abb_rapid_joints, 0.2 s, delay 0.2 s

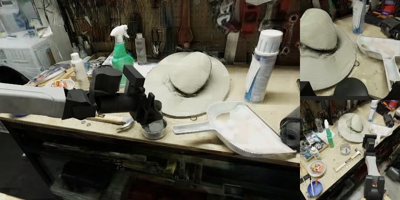R joints -49 129 102 7 0 1, 424 -485 69, 62 -71 -34, -75 -66 -1, 46. Camera -35 -620 468, 77 25 -58, 26 -96 -8
MoveAbsJ [-48.9,128.8,101.6,7.1,-0.2,0.5], vmax, fine, tool0;
g_MoveTo 46.0;

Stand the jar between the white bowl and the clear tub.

MoveAbsJ [-48.9,123.9,100.5,7.5,0.0,0.3], vmax, fine, tool0;
g_MoveTo 1.9;
